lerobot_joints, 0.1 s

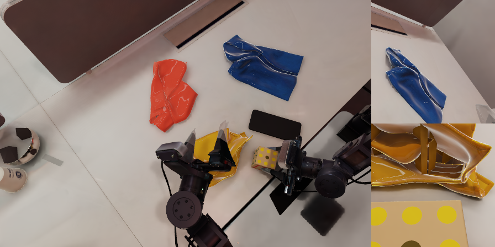R joints 91 97 33 12 52 42, 127 21 38, 76 39 -51, 48 -88 4, 57. L joints 1 54 19 32 57 -41, 268 161 218, 56 -83 -5, -55 -41 73, 88. Camera 168 316 743, 28 -25 -93, -66 -75 0
{"right_j1.pos": 90.8, "right_j2.pos": 97.1, "right_j3.pos": 33.0, "right_j4.pos": 12.3, "right_j5.pos": 52.5, "right_j6.pos": 41.6, "right_grip.pos": 65, "left_j1.pos": 1.3, "left_j2.pos": 53.9, "left_j3.pos": 18.9, "left_j4.pos": 31.7, "left_j5.pos": 56.8, "left_j6.pos": -41.3, "left_grip.pos": 100}

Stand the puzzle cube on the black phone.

{"right_j1.pos": 90.6, "right_j2.pos": 90.6, "right_j3.pos": 37.2, "right_j4.pos": -1.1, "right_j5.pos": 51.9, "right_j6.pos": 32.1, "right_grip.pos": 19, "left_j1.pos": 1.3, "left_j2.pos": 53.9, "left_j3.pos": 18.9, "left_j4.pos": 31.7, "left_j5.pos": 56.8, "left_j6.pos": -41.3, "left_grip.pos": 100}
